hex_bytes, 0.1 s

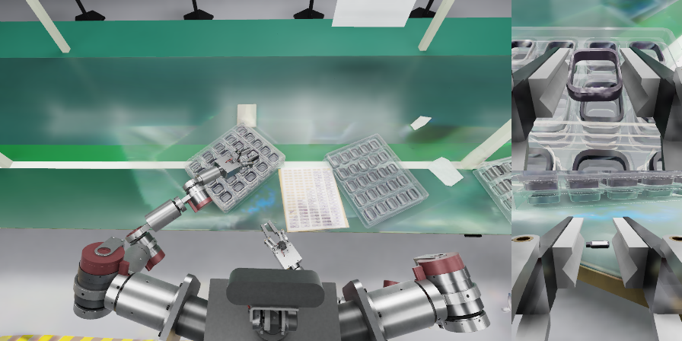R 23 1201 411, -51 10 85, 86 2 51, 22. L -38 1096 715, 64 40 65, 71 0 -70, 38. Camera 1209, -2 87 50, 100 2 0

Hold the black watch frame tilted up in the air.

7FB7F57FC7FB8057F8BE0800800800800800800FFF
